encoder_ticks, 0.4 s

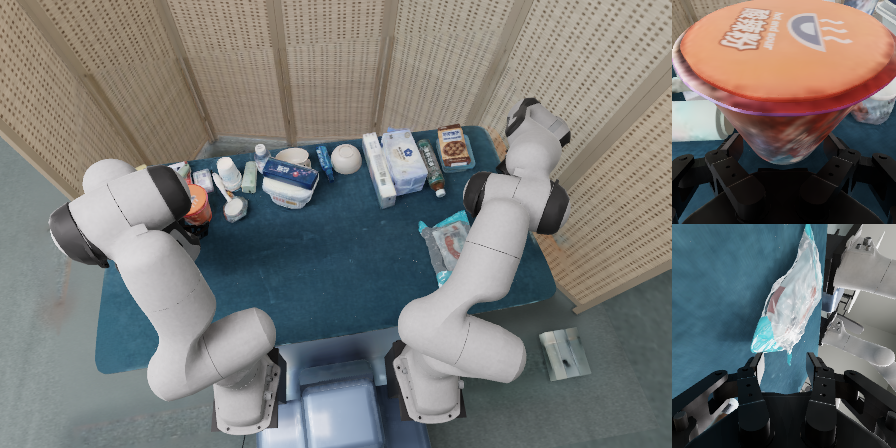R joints -25 64 -17 -60 30 59 36, 470 -477 99, -53 72 -45, -53 14 84, 45. L joints 25 29 9 -137 -117 132 116, 486 451 20, 75 -25 -61, -32 -95 0, 85. Camera -142 14 1173, 46 -3 -89, -5 -100 0
1763,2773,1849,1366,2389,2720,2458,45,2328,2374,2150,492,715,3553,3366,85

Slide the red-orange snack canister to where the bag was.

1797,2701,1864,1332,2287,2728,2284,45,2321,2382,2145,505,711,3562,3358,59
